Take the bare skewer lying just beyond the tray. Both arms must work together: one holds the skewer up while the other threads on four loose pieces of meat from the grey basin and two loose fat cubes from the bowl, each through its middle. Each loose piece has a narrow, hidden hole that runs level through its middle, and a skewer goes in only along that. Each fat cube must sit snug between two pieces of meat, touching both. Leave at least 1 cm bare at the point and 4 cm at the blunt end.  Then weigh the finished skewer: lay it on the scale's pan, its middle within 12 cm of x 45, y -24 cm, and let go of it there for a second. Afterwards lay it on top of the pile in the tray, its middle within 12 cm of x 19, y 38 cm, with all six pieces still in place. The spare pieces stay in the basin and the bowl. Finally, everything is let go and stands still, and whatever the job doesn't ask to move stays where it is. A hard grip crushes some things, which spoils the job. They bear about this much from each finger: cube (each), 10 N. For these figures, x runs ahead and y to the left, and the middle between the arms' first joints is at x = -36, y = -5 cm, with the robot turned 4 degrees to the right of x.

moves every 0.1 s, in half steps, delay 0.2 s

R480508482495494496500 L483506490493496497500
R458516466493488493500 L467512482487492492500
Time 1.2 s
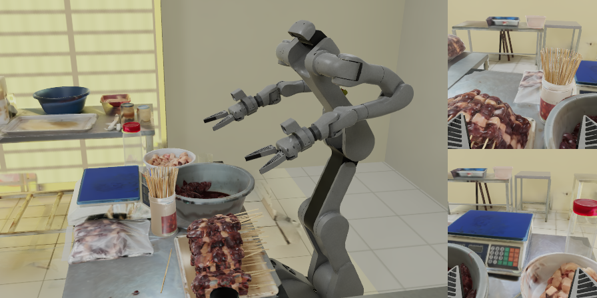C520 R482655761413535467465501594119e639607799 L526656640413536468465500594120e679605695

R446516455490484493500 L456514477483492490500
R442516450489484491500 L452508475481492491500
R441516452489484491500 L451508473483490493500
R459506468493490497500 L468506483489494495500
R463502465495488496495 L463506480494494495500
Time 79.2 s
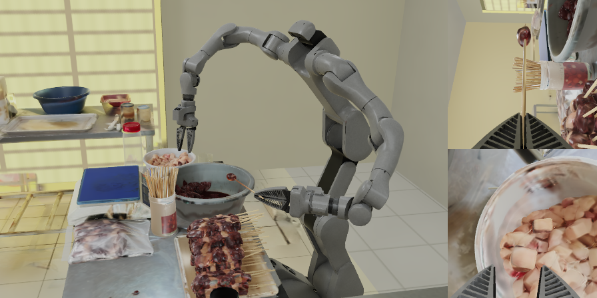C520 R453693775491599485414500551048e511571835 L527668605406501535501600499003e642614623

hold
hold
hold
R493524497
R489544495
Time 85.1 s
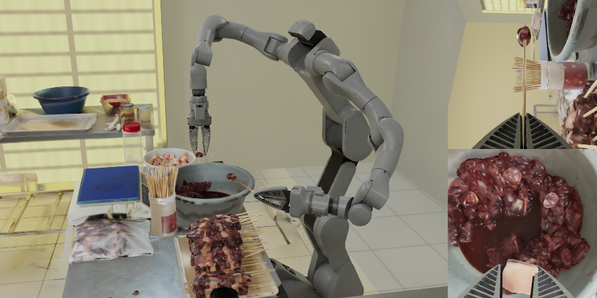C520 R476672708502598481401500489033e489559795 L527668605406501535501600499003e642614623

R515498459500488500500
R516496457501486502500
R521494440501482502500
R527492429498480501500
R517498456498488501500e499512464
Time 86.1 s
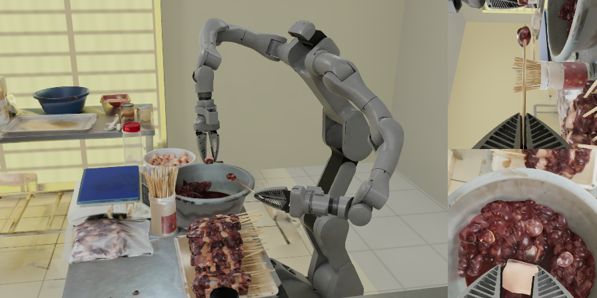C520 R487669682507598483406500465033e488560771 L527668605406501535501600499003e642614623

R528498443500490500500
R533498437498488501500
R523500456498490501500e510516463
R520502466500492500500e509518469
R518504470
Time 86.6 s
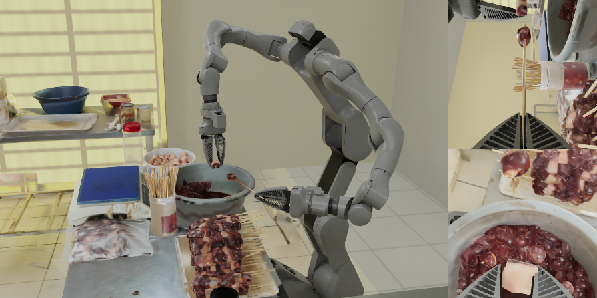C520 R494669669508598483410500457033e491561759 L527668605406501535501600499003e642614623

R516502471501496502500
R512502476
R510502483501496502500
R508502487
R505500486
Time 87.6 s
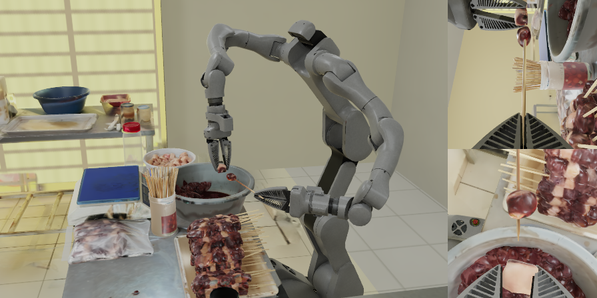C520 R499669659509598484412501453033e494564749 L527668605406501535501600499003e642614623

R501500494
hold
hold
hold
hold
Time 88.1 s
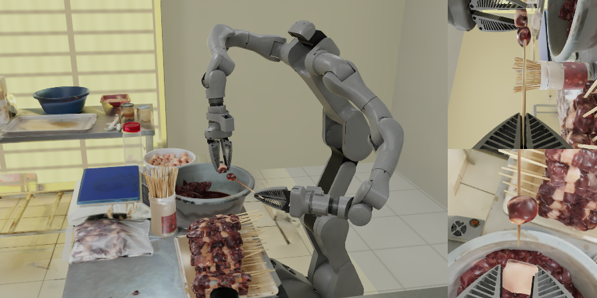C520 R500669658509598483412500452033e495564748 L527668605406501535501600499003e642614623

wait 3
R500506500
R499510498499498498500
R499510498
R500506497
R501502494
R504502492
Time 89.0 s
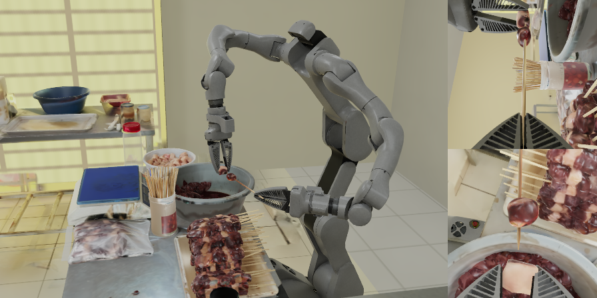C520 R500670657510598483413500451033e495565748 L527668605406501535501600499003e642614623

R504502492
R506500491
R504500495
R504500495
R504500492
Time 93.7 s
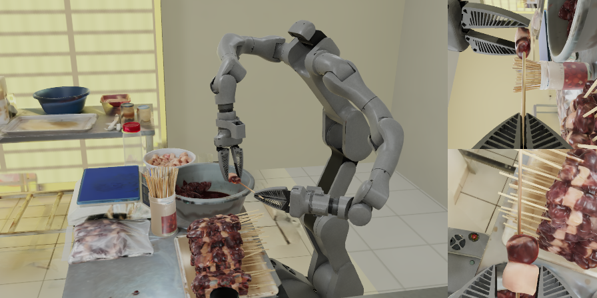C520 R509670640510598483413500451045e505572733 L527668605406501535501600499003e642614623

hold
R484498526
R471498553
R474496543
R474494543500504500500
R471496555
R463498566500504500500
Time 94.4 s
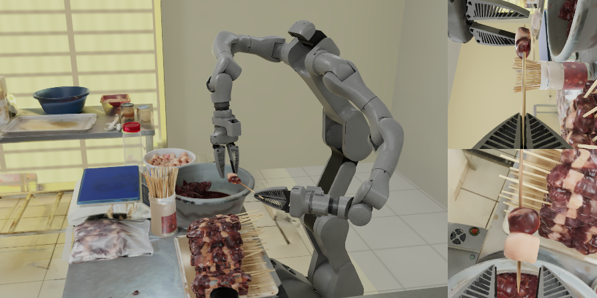C520 R505670648510598483413500451045e500571740 L527668605406501535501600499003e642614623

R474498546
R488508541500520500500
R499520547501536502500
R506530557504540499500
R508536559505540496500e487544534
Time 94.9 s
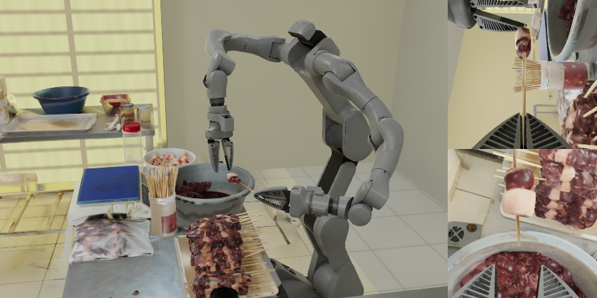C520 R500669659507598480408499461045e493571751 L527668605406501535501600499003e642614623

R511538556503540498500e486526539
R502530548501540502500
R504528546500542500500
R503528545500542500500
R504532536500540500500e489486540
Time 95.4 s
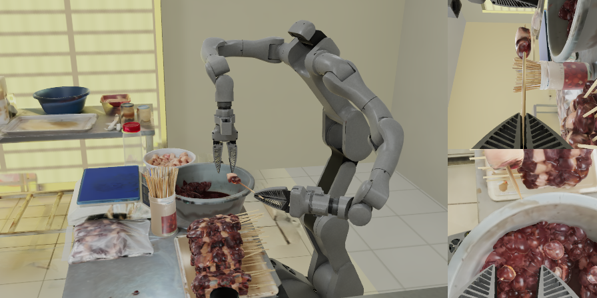C520 R503677672501598481400500496045e490579760 L527668605406501535501600499003e642614623

R508536529500540500500e493486532
R512542513498538501500
R516548506498534501500
R522548506502526499500e501504494
R521540505502520499500e502490486
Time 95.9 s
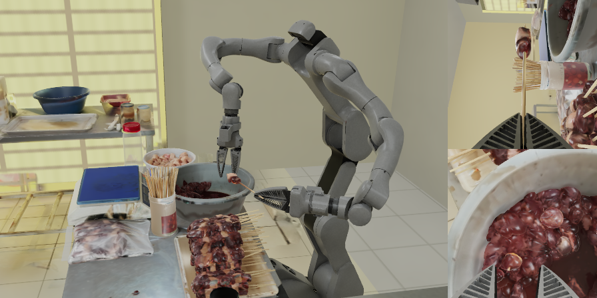C520 R505687680494598482405500530045e487580768 L527668605406501535501600499003e642614623

R512526496498516501500
R509522499500514500500
R510524503502512499500e503482483
R508520504500508500500e503468480
R501506494500506503500
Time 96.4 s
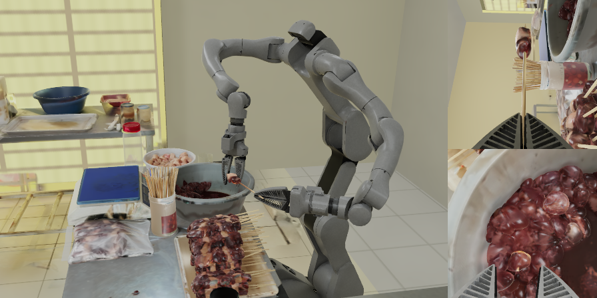C520 R509696681493598484410500545045e488581766 L527668605406501535501600499003e642614623

R503508498500506500500
R501512502500506500500
R501514504501508502500e504472482
R502514503501508502500e505464477
R497500492
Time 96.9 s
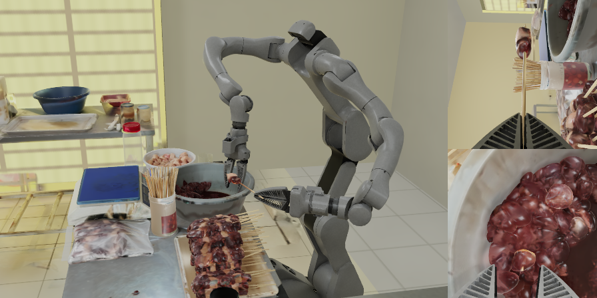C520 R510698680492598484412501548045e488579764 L527668605406501535501600499003e642614623

hold
hold
R498502504
hold
hold
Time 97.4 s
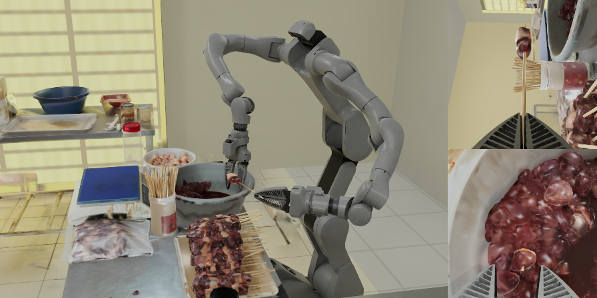C520 R511700681491598485414500551045e489575761 L527668605406501535501600499003e642614623

hold
R494526502
R488546501
R490542500
R495534496
R495532494e507508485
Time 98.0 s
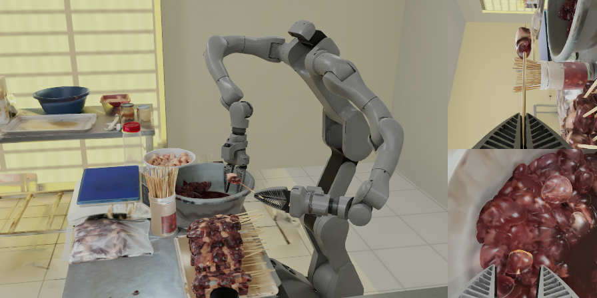C520 R509705681491598485414500551045e489577761 L527668605406501535501600499003e642614623

R498530494e506506484
R497516492
R498514494
R498516497
R498516497
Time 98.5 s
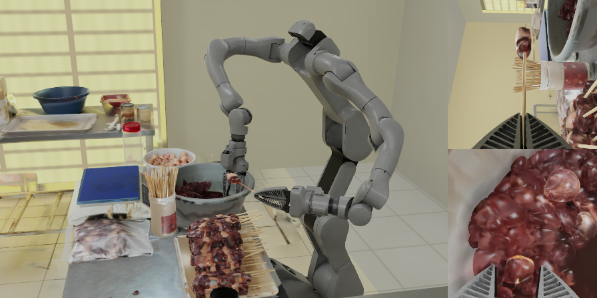C520 R509711680491598485414500552045e490580758 L527668605406501535501600499003e642614623

R498514497
R498512497
R498512497
R498512497
R497510500e503496493
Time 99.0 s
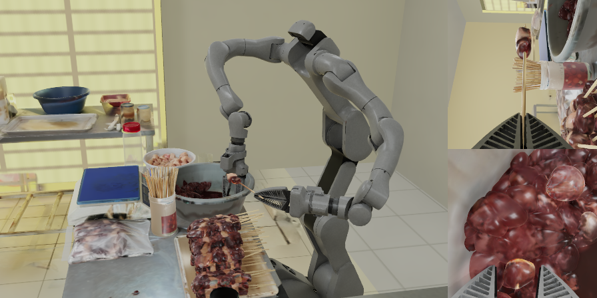C520 R509714680491598485414500552045e491582757 L527668605406501535501600499003e642614623

R497504500e501494494
R496498495
R499498496500500500486
R498498497500500500486
R498498497500500500494
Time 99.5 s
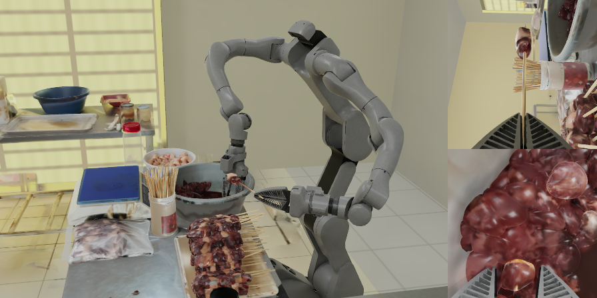C520 R508716680491598485414500551041e491582756 L527668605406501535501600499003e642614623

hold
hold
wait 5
R502474503
R505450506
R495432506498486501500
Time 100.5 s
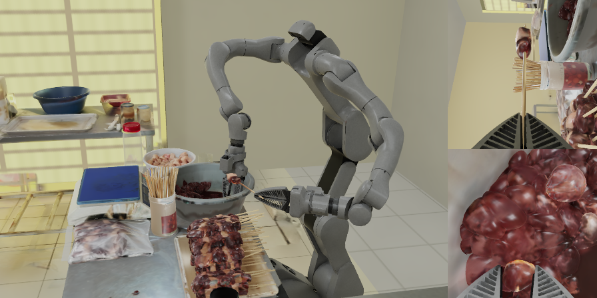C520 R508715680491598485414500552033e491581757 L527668605406501535501600499003e642614623

R487426502498474501500
R479432495500468503500
R474442491500464503500
R474448491498464501500e500470510
R473448493498464501500e498476511
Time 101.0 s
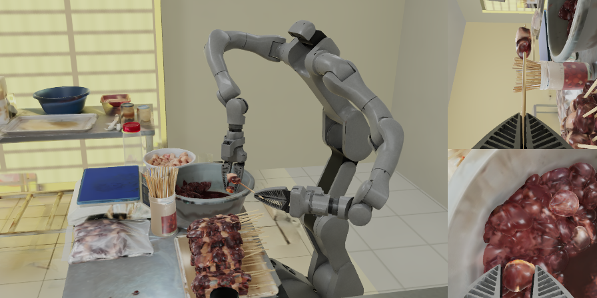C520 R508699680495598483406501535033e490569759 L527668605406501535501600499003e642614623

R475450493501464502500
R474450491501464502500
R477452482500464503500
R480454475500466503500
R486458463498466501500e509494479
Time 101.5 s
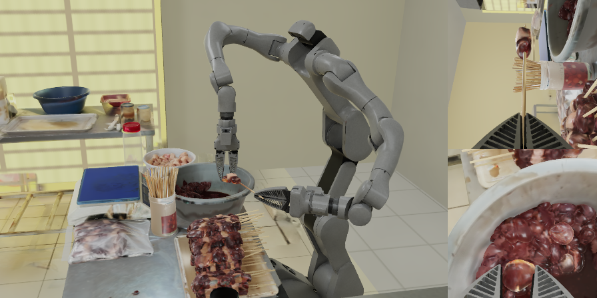C520 R503687676501598481400501501033e490562759 L527668605406501535501600499003e642614623

R488460457500464500500e512500472
R492464454500464500500
R494466450500466500500
R493462446498464501500
R492460441497464502500
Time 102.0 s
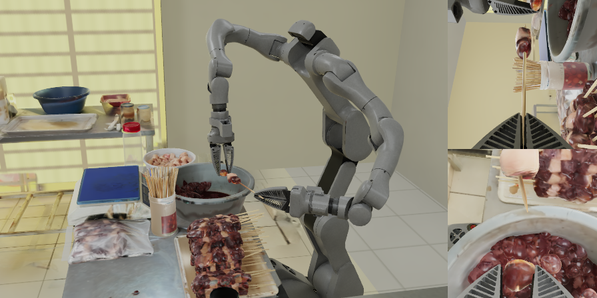C520 R501676666507598482405501469033e493559754 L527668605406501535501600499003e642614623

R494478467498480501500
R496494488498494501500
R493502500
R493500500
R494502502
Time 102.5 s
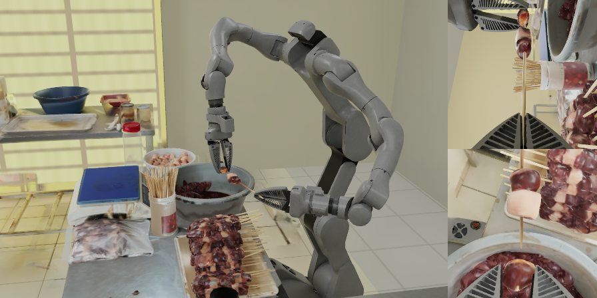C520 R500670658511598482412501452033e497557747 L527668605406501535501600499003e642614623

R496502501
hold
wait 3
R499502498501498502500
R496502495
R501500492
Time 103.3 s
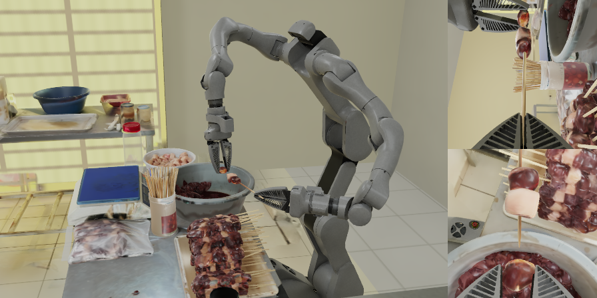C520 R500670658510598482413500451033e497557747 L527668605406501535501600499003e642614623

R503500490
R507502493
R508502494
R509500491
R507500493
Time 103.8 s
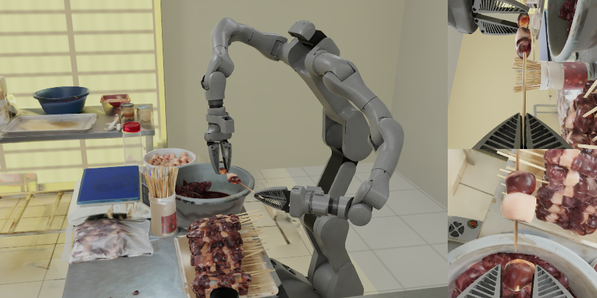C520 R500670656509598483413499451033e498557746 L527668605406501535501600499003e642614623

R510500493
R511500492
R511500492e501516494
R511500492e501518494
R508502494
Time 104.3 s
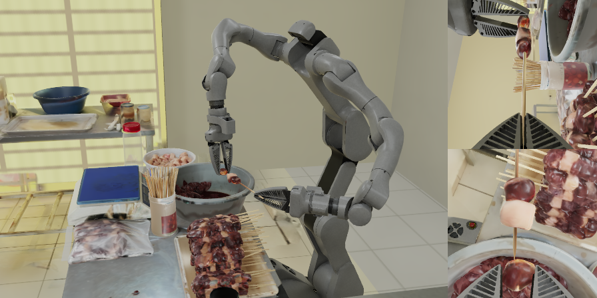C520 R500670654509598482413499451033e498557744 L527668605406501535501600499003e642614623

R509502491
R508500494
R508500494
R507500493
R510500490
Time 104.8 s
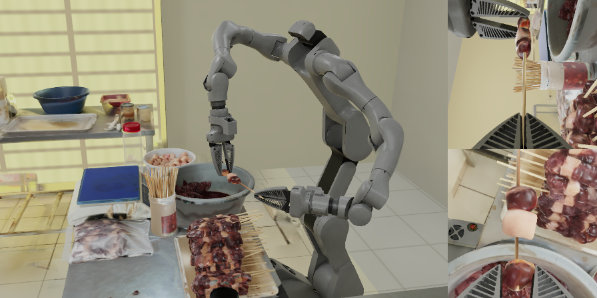C520 R502670652509598483413499451033e499560742 L527668605406501535501600499003e642614623

R509500491
R509500491e501518494
R509500491e501520494
R511502495
R508502494
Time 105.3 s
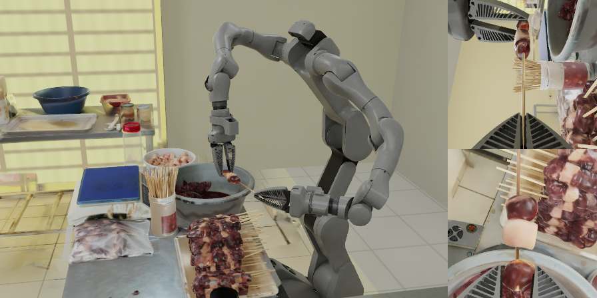C520 R503670649509598482413499450033e500562740 L527668605406501535501600499003e642614623

R509500491
R509500491
R510500490
R510500493
R510500493e503518493
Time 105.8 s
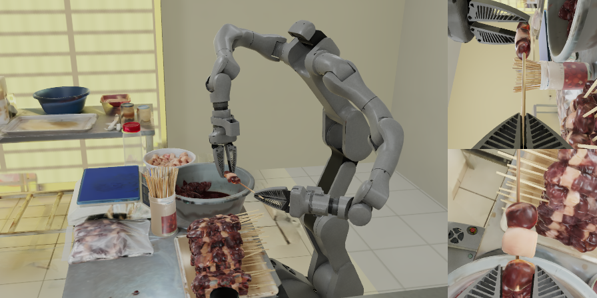C520 R504670648509598482413499451033e501563739 L527668605406501535501600499003e642614623

R509500491e503520493
R510502493
R508502494
R510500493
R509500491
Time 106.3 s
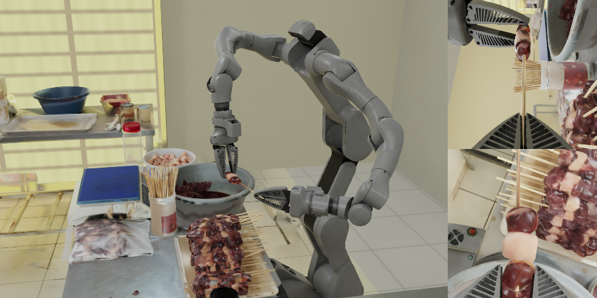C520 R505670645509598483413499451033e502566737 L527668605406501535501600499003e642614623

R510498490
R509500491
R509500491e504520492
R510500490e504522492
R514504495
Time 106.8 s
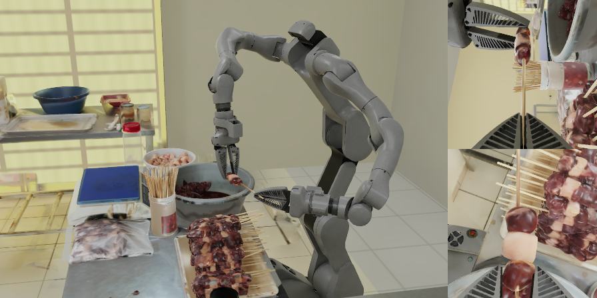C520 R506670643509598482413499450033e504567735 L527668605406501535501600499003e642614623

R511502495
R510500493
R510500490
R510500490
R510500493
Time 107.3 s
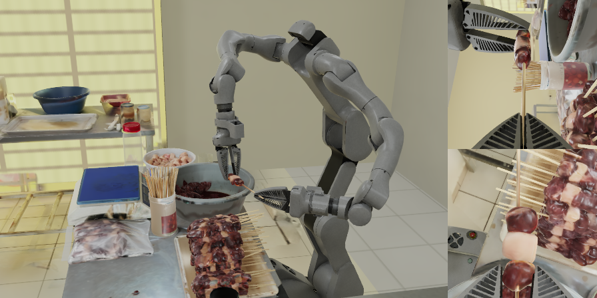C520 R508670641509598483413499451033e505569733 L527668605406501535501600499003e642614623

R508500497e502516496
R504500499e500514500
R505504504
R505502504
R504502502
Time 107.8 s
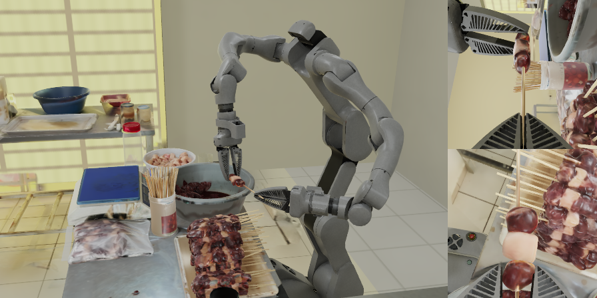C520 R509669639509598482413499450033e506571732 L527668605406501535501600499003e642614623

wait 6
R500498500500500500513
R500498500500500500513
R500498500500500500508
hold
hold
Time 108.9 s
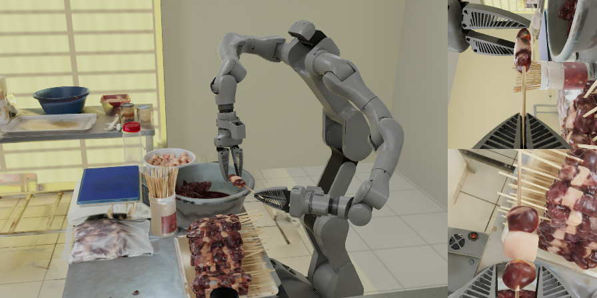C520 R509670640510598483413500451044e506571732 L527668605406501535501600499003e642614623

hold
R484498526
R470498551
R471498545
R471496545
R466498556500504500500
R461500565
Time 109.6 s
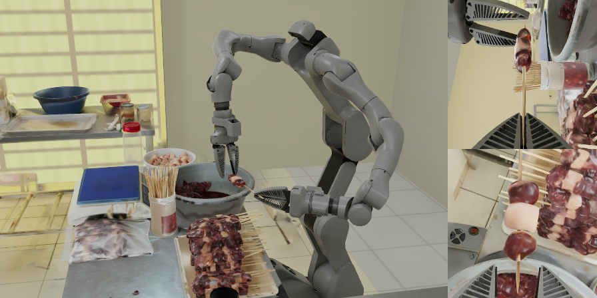C520 R506670647510598483413500451045e501570738 L527668605406501535501600499003e642614623

R474500546500504500500
R481510531500520500500e484520529
R484522529500534500500
R488534535503540498500
R490536534503540498500
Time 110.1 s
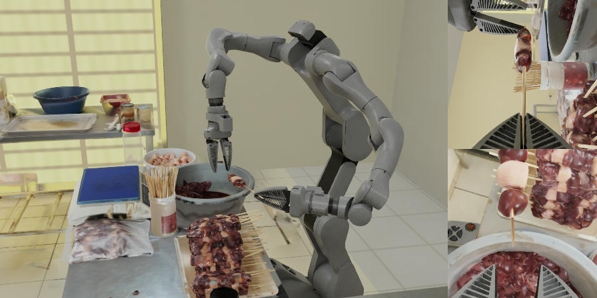C520 R498669658507598481408499460045e494570749 L527668605406501535501600499003e642614623

R490536534503540498500e493534515
R490536534503540498500e492518520
R479526522501540502500
R481528521501542502500
R481536518501542502505
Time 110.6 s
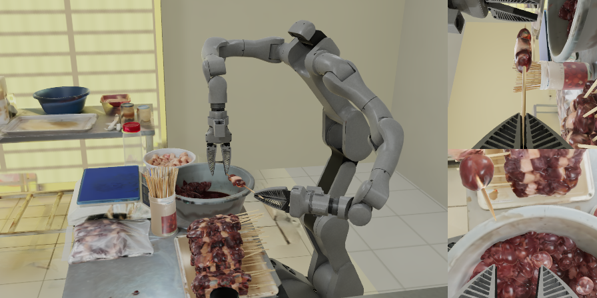C520 R497676665502598481400501492045e492579753 L527668605406501535501600499003e642614623

R481538511500540500505e494500519
R483544500500538500500e499508506
R479538488498532501500
R487538489500526500500
R491536494502520499500
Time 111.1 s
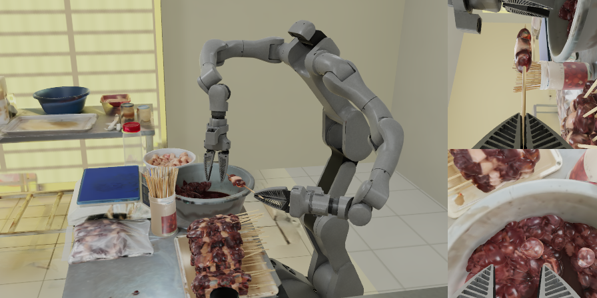C520 R492685668495598483405500530049e491582757 L527668605406501535501600499003e642614623

R493528493500516500500
R494524495500514500500
R495522496502512499500e505494489
R496518498502508499500e502488489
R493508490500508503500
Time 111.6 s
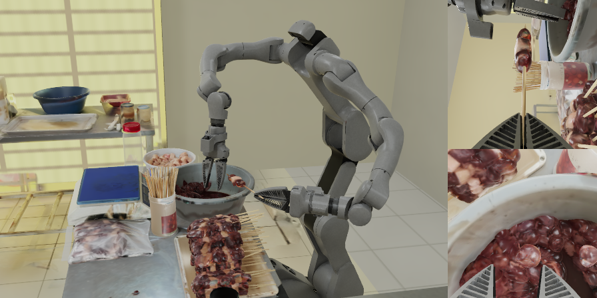C520 R490691666493598483410501543049e492586756 L527668605406501535501600499003e642614623

R494510495500508503500
R494514499500508500500
R496514501502508499500
R497512502e501486492
R498508501e499484496
